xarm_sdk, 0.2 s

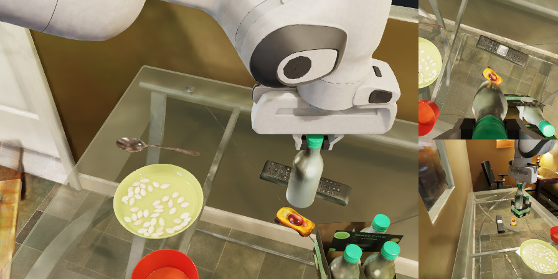R 673 24 278, -1 0 -100, 98 -19 -1, 26. Camera 423 -406 801, 13 66 -74, 98 -19 0
arm.set_servo_cartesian([672.9, 23.7, 278.0, -179.5, -0.1, 79.3])
arm.set_gripper_position(280)

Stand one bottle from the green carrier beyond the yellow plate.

arm.set_servo_cartesian([644.5, 65.6, 260.6, -179.8, 0.0, 79.0])
arm.set_gripper_position(0)
